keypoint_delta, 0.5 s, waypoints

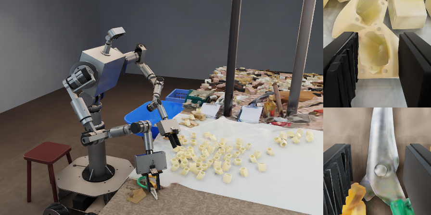R -37 835 1181, 12 94 -33, -95 0 -32, 37. L 89 821 1587, 37 72 -58, -69 -20 -69, 27. Camera 858, 0 34 94, 100 0 0

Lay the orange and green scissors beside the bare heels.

R500456511466500490535500514 L481459542518508520480497483
